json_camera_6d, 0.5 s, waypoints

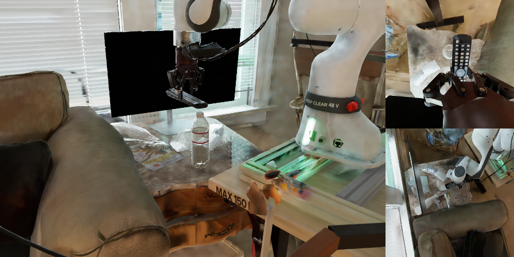R -21 -111 1078, -1 94 35, -83 18 -52, 47. Camera 781, 0 -93 -36
{"arm": {"position": [-0.021, -0.111, 1.078], "rotation": [0.555, 0.300, -0.776, -0.832, 0.184, -0.524], "gripper": 0.047}}

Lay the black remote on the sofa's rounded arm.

{"arm": {"position": [-0.172, -0.060, 0.948], "rotation": [0.452, 0.367, -0.813, -0.892, 0.166, -0.420], "gripper": 0.007}}
